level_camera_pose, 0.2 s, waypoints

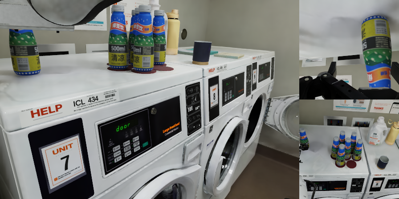R -288 15 552, -33 57 75, -92 0 -40, 85. Camera 145, 2 33 94, 100 -5 0
R428504388467557575408500460085

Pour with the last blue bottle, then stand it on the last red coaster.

R420505387462556573411500454085
